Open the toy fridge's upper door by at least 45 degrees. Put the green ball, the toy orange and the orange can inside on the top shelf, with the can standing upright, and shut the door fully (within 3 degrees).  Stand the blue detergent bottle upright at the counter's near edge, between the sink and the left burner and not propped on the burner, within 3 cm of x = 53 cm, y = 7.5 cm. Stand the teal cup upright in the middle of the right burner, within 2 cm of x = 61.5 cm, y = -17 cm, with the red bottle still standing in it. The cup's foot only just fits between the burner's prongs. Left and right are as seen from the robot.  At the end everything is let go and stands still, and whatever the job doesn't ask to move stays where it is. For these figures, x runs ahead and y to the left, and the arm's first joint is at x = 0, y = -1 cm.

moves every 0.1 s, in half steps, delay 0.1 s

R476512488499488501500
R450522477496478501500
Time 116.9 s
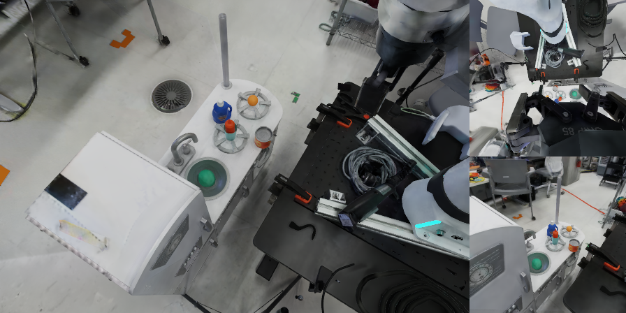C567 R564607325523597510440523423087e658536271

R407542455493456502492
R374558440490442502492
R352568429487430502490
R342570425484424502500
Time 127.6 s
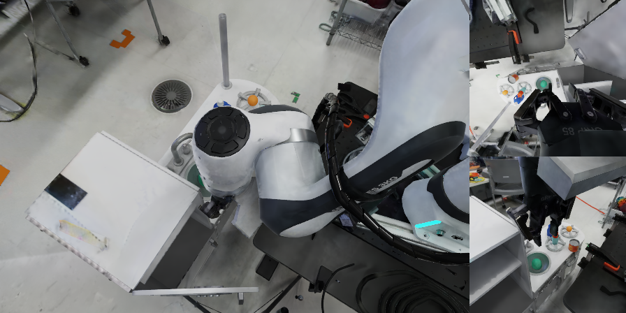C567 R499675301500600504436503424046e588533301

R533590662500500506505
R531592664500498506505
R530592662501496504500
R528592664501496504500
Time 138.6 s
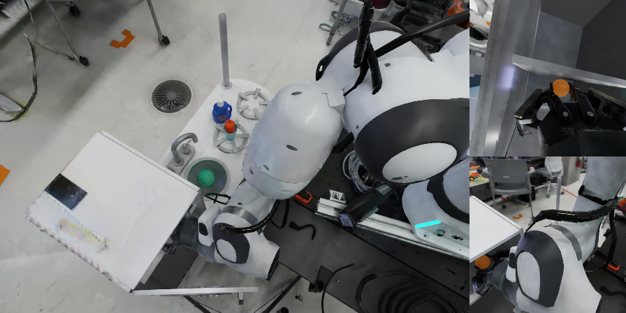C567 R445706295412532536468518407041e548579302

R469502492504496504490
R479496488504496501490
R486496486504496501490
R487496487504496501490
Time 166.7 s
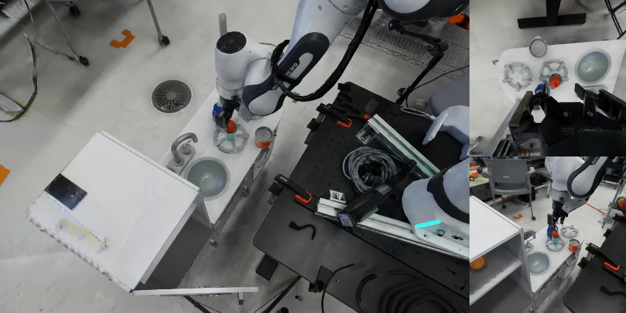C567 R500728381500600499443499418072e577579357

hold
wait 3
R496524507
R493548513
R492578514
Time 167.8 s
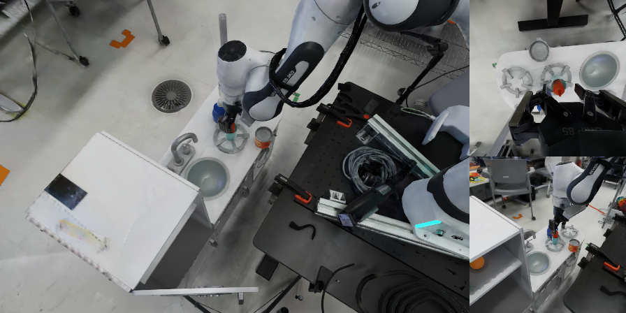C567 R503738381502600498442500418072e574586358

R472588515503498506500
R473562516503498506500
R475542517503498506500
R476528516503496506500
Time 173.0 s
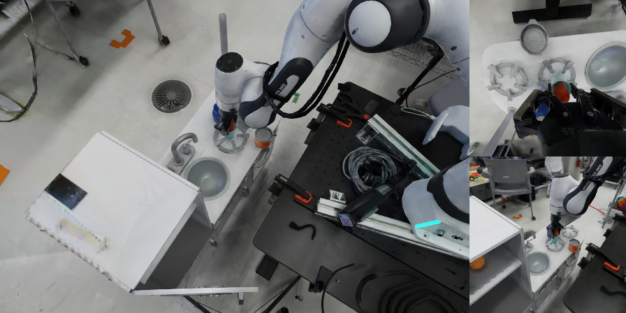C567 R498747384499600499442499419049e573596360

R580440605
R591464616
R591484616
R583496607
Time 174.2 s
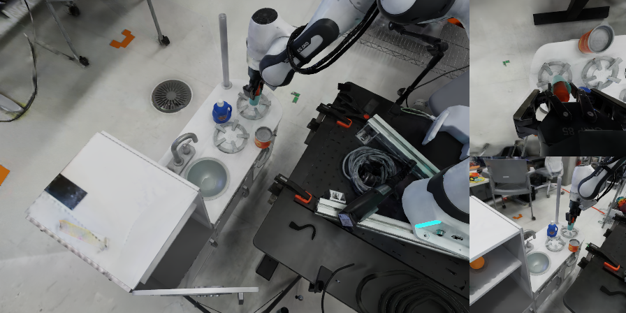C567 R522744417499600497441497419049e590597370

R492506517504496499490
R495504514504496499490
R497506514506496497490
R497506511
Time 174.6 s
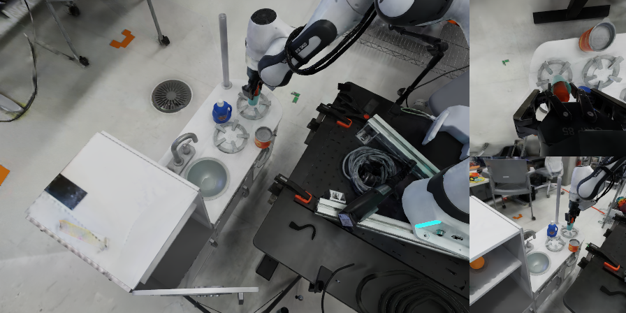C567 R521744418499600498442498419049e589598370

R497506506
R497504503
hold
hold
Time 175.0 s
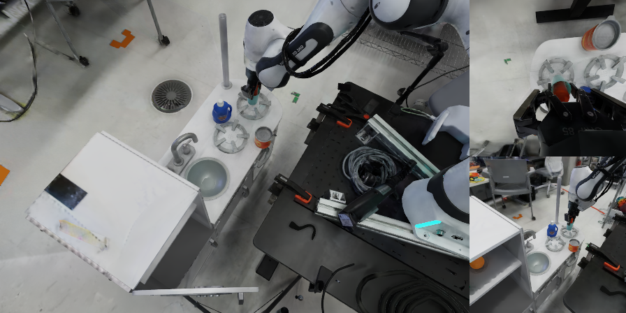C567 R521745419501600500443500418049e587598369

hold
hold
hold
hold
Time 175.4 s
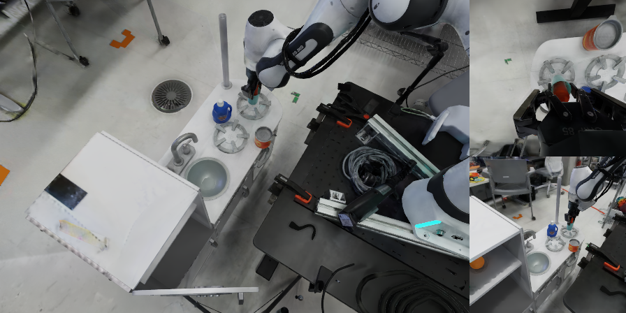C567 R521745419501600500443500418049e587599369

R500504500
R503508500
R503514500
R501520501
R500522503
R497524503
R496524504
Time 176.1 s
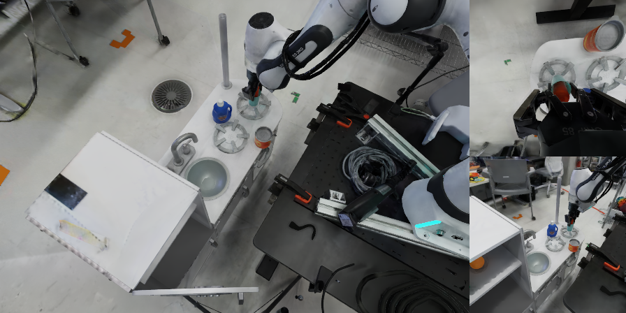C567 R522747419501600499443500418049e587600369

R496524504
R494518506
R494512506
R494506506
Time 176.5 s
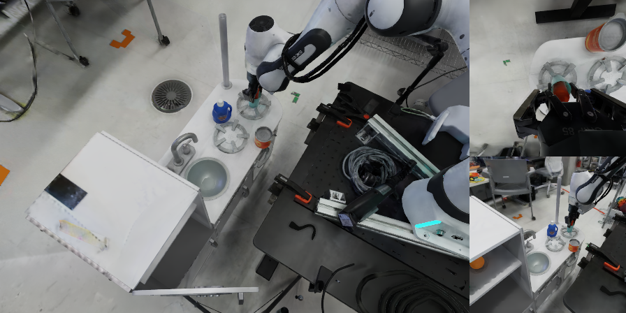C567 R522750419501600499442500418049e587603370

R494506503
R496506501
R496506501
R497506500
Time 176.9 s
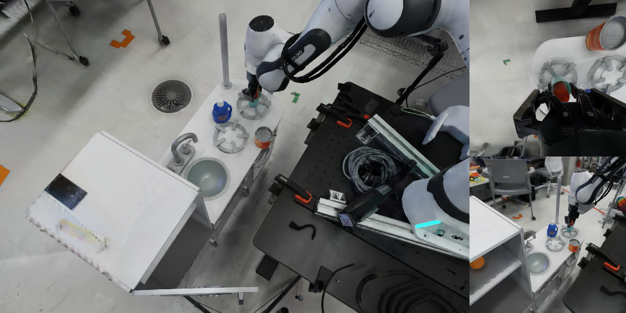C567 R522750419501600499442500418049e587603370

R497506500
R499506499
R499506499
R499506499
R500504500
R500504500499500501522
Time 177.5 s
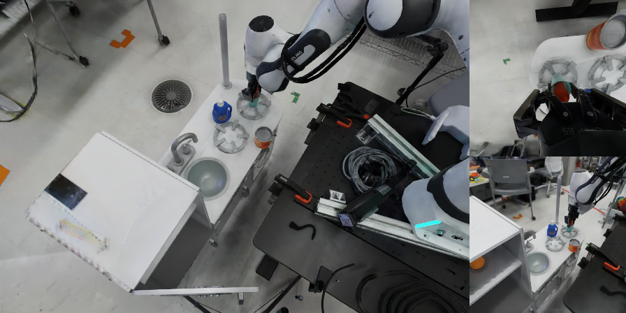C567 R521750419500600500443500418049e587603370

R501504499499500501522
R501504499499500501522
R501502499500500500515
R501496501500500500507
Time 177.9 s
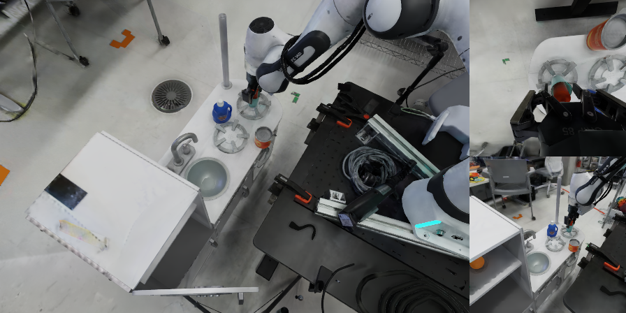C567 R521752419500600499443499418067e587604370

R501492504
R501490504
R503492500
R504494499
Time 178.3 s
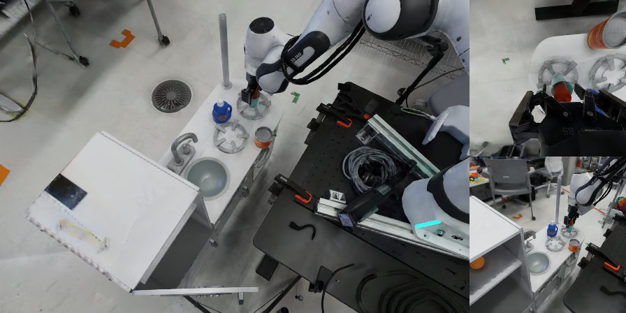C567 R521752420499600500443499418071e587604370

R503494497
R503494497
R503494497
R504470496
R504444496
R504400493499502499500
R507364487497504497500
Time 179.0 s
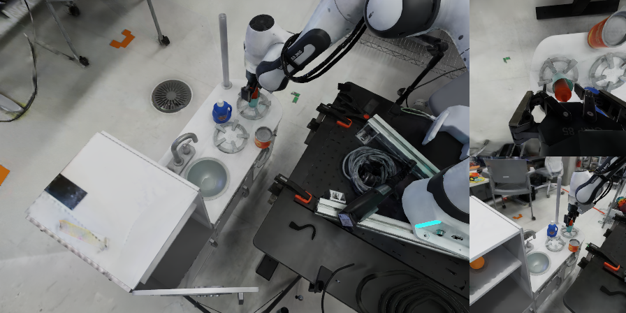C567 R520748421499600501443500418071e587601369

R506386459504530490500
R509422433512556484500
R507474409518576478500
R503510402522584477500
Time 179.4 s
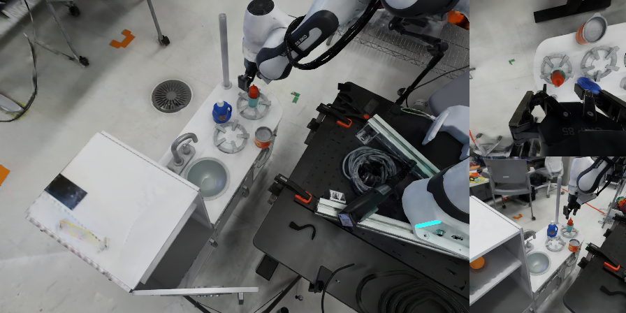C567 R519734419501600504432504427071e586589367

R497528408529588481500
R496532418534590485500
R499530426538590489500
R500528431541590492500
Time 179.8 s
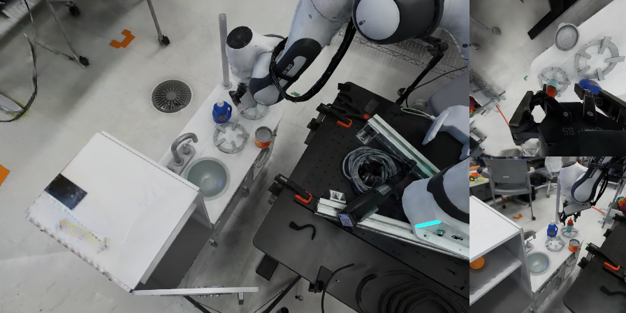C567 R518738405516598513410520462071e570586355

R503528433545588494500
R506530433547588495500e410528383
R512532433551586496506e416538377
R513530435555584495506
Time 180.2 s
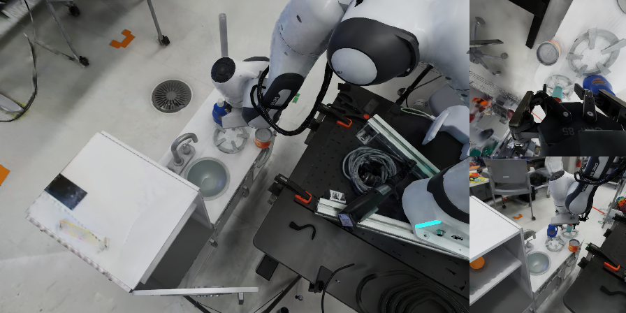C567 R518741395527593524404526507071e558587339

R514528436556582493507
R513528438558580495500
R509528445557576496500
R506530450555572498500
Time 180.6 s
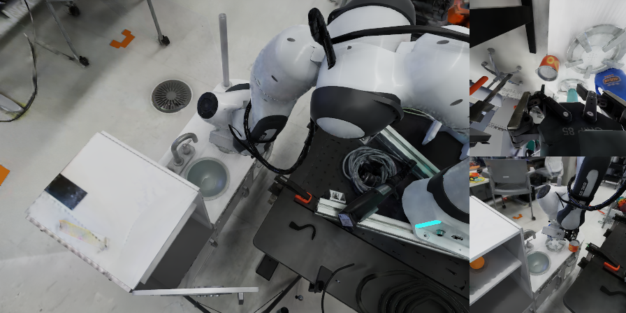C567 R520744383541585533416521550079e548592323

R504530459549564498500
R502530466544556498500
R500526477535544498500
R498524484527534498500
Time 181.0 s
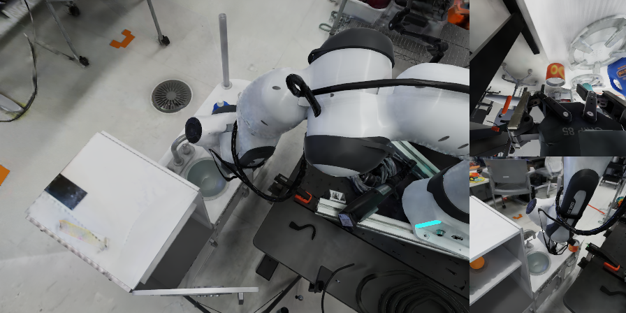C567 R521746376553576537435508576079e545599312

R498518493518524498500
R499514499513516498500
R499512501510510498500
R499510501507506498500
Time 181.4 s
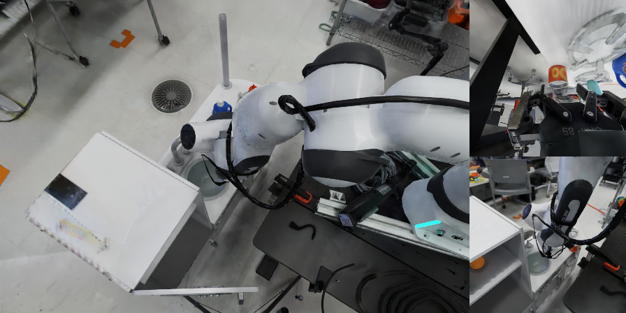C567 R521748374557573537443502582079e544603310

R499510499506506497500
R500508497504506499500
R499508499
R499508499
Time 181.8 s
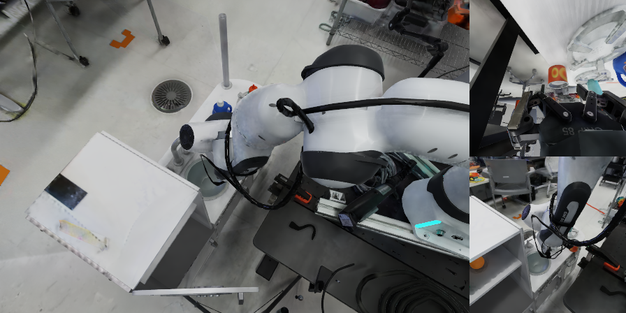C567 R521748374558573537445501584079e544605310

hold
hold
hold
hold
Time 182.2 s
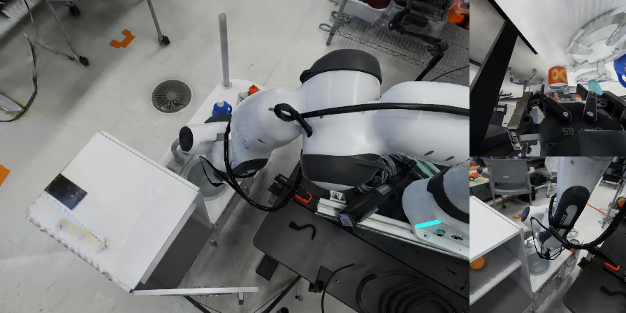C567 R521749374558572537446500584079e544606310

R500496500
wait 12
R504498499
R504500499
R504500499
R504516513
R505532527
R516550535
R528566541
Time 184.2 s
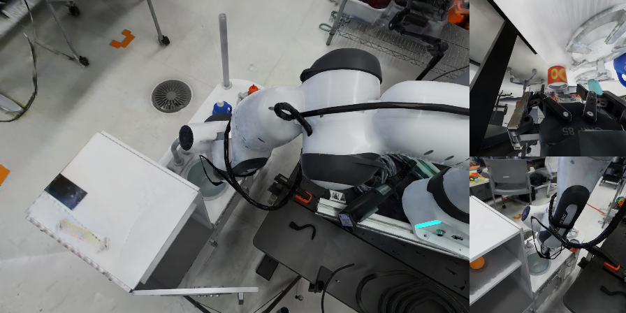C567 R522749375559572537446500584079e544607311

R530576540
R528580541
R515572537500492503500
R505562532500492503500
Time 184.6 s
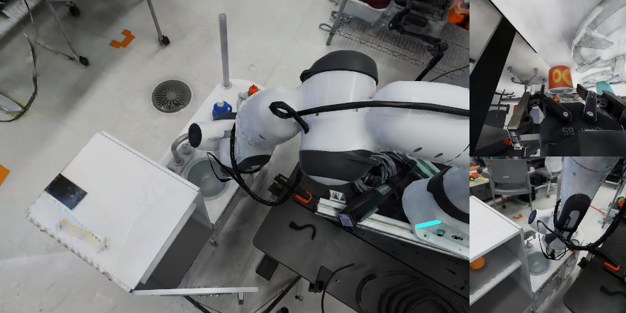C567 R529756379561571535448502586079e545612314

R500546517501492504500
R499534501500492506500
R496526501500492506500
R493520502501494504500
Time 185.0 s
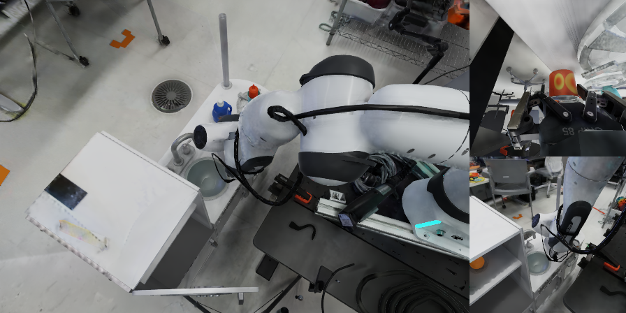C567 R531760380561571535448502585079e545615315

R494518503501494504500
R493518504501494504500
R494518506501494504500
R494518506501494504500
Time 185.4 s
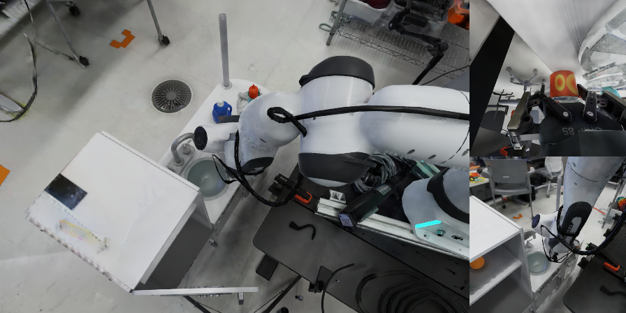C567 R531760379560571536447502585079e545615314

R497516506501496504500
R497512506
R499506507
R499500507
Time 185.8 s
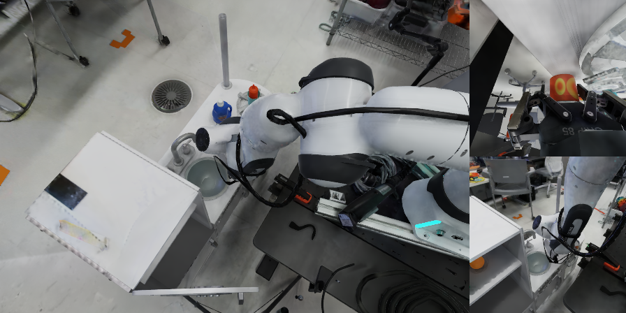C567 R531763379559572536446501584079e545616314

R497498506
R497498503
hold
hold
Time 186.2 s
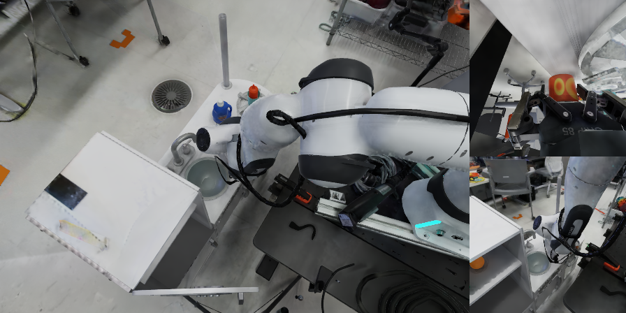C567 R531763380558572537446501584079e545616314

hold
hold
hold
R499500501500500500460
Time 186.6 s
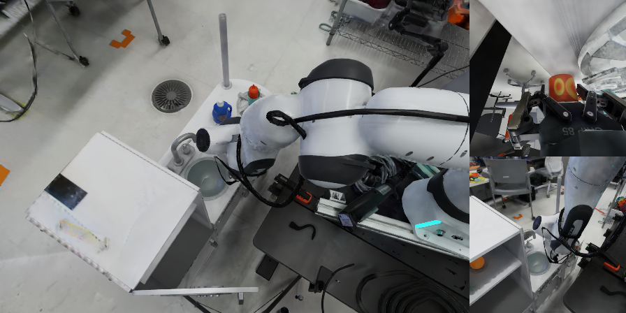C567 R531763380558572537446500584079e545616314

R499500501500500500460
R499500501500500500460
R500500500500500500460
R500500500499500499460
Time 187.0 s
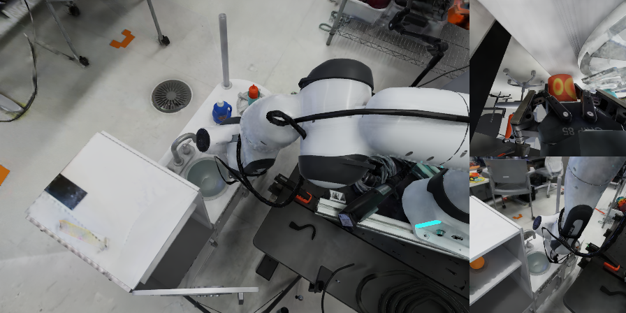C567 R531763380558572538446500584063e545616314

R500500500499500499460
R500500500499500499460
hold
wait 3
R503476497
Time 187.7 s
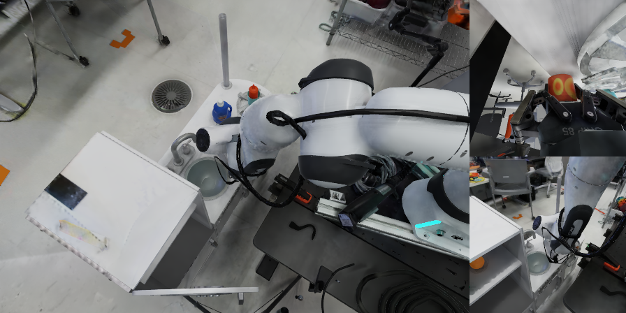C567 R530763380558572538446500584063e545616314

R507450496
R481414482486484500490
R457380467472470500490
R426368448455452504490
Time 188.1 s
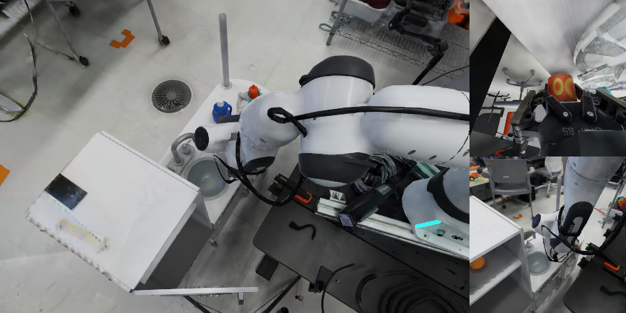C567 R528759381557573539442501582063e545612314

R408370431443442504490
R419366417439432502490
R439364411439428500490
R476348404446422498490
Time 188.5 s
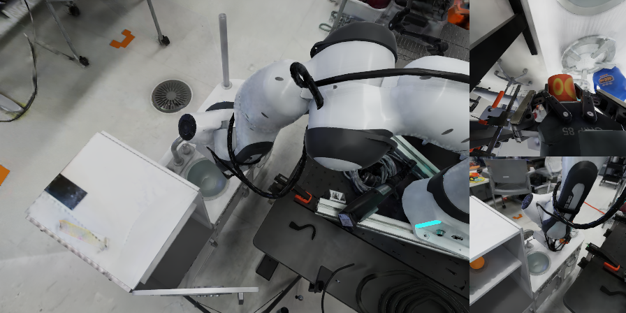C567 R512741375546581536422518560063e546594314

R504334398453418497490
R528324391460416495490
R540316383462416494490
R546324369466412495490
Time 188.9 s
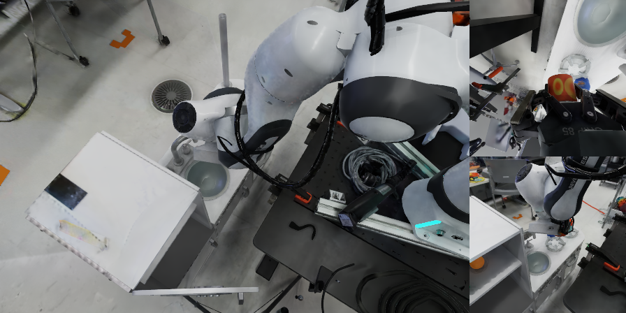C567 R506720365534587536406529520063e553571314

R546332361469410498490
R542358341476406502490
R539382327482406505490
R533416310489406509490
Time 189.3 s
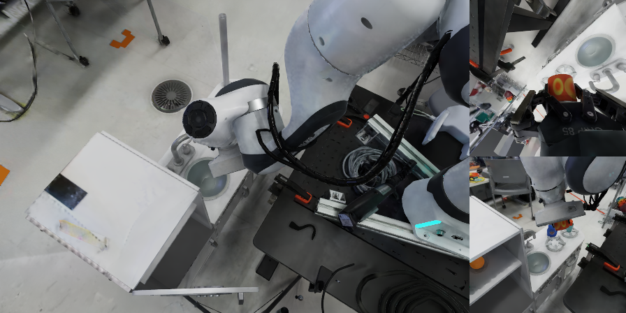C567 R506698348519591537408530474063e567549309

R529440300493406513490
R523462297497406514490
R522472299499410516490
R509482303499416518490
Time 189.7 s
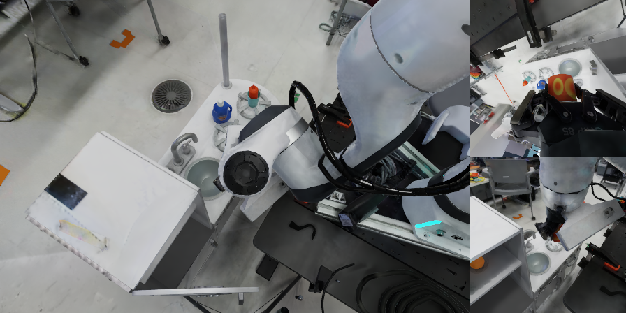C567 R505690322495591541430526433063e578539300

R495486309496420521490
R466496331495430526490
R441506348492440528490
R410520383489456528490
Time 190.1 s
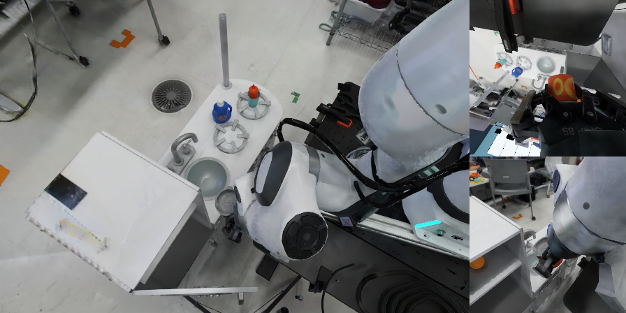C567 R500688296467588535461521410063e580538293

R387536407486466529490
R374552429485476527490
R369564437481482526490
R375572451481492523490
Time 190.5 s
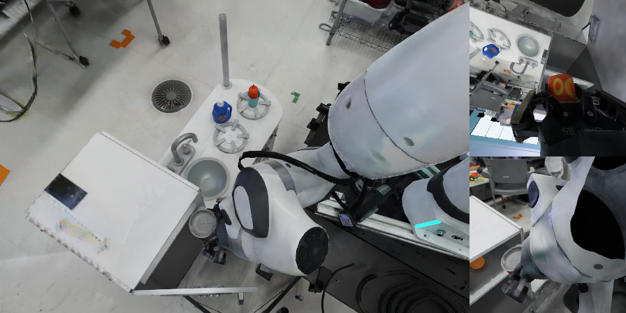C567 R482688285446580526475514404063e573544290

R379576464479502522490
R407576496483520517490
R431574517488536516490
R455572526490540510490
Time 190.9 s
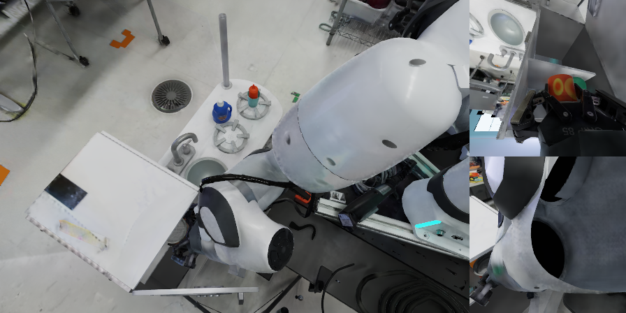C567 R464696284436574523471505404063e561555290

R469568529492542506490
R481560517492530503490e466552509
R486552509492520500490e472544515
R499540499493510499490
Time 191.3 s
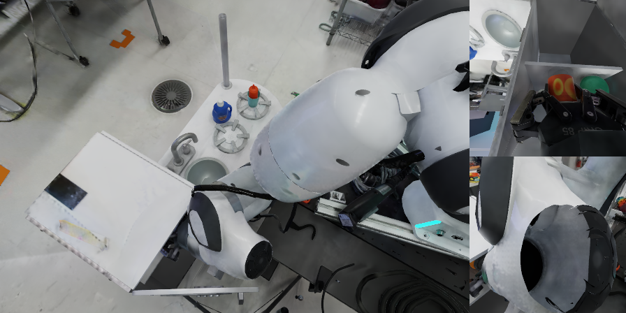C567 R457703290437570533455501411063e555563290

R506528494493506496490
R511518488496504496490
R514514483496504496490
R518512481496502496490
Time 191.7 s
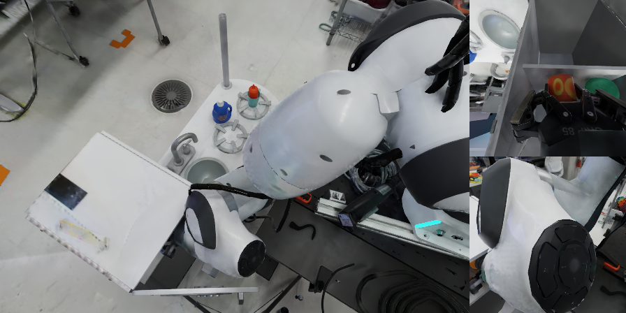C567 R455706292437570534453500412063e553567292

R519512483496502496490
R518512487
R515508493
R513504498
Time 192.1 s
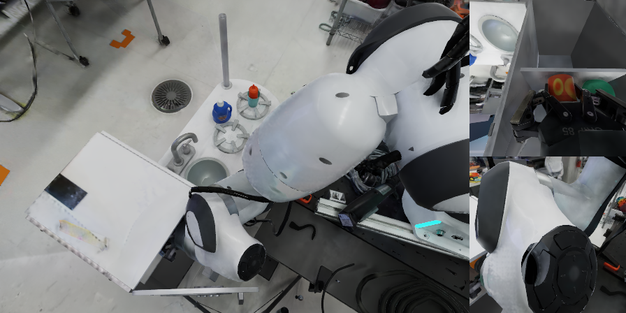C567 R455707290438571533452499412063e553567292

R508500500
R507498501
R506496500
R506496500
R506496500
R506496500
R504496501
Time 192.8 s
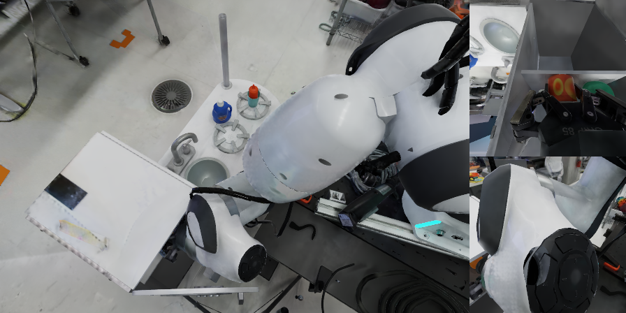C567 R456708289439572533452499413063e553567292

R503496500
hold
hold
R497496500
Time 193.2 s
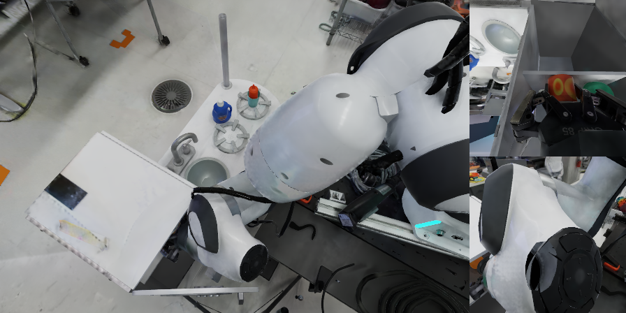C567 R457708289439572533451499413063e553567292

R497498500
hold
hold
hold
R497500500500500500514
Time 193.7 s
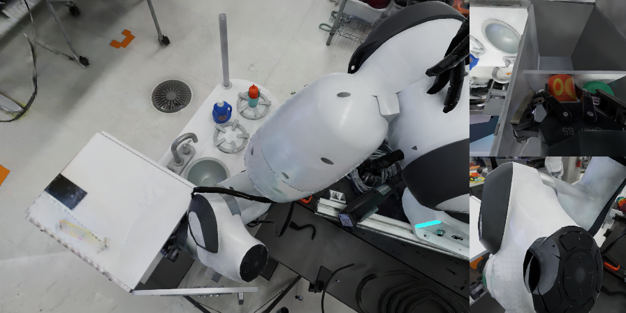C567 R457708289439572533451499413063e553566292

R497500500500500500512
R497500500500500500512
R497500500500500500506
hold
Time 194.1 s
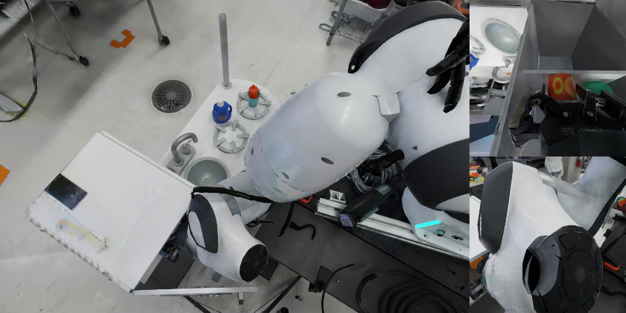C567 R457707289439572533451499413076e553566292

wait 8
R515496490
R532490481
R557484469499498496500
R579478465497496492500
R603480468492488473500
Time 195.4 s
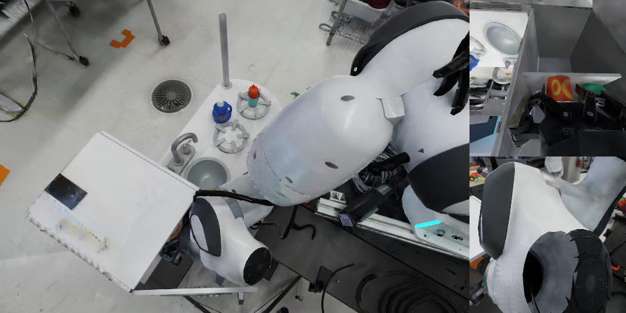C567 R460708287440573532453500412076e554565291

R620482477488480458500
R624450489486478451500e559416546
R622418504485480452500e579400554
R609372514488490466500
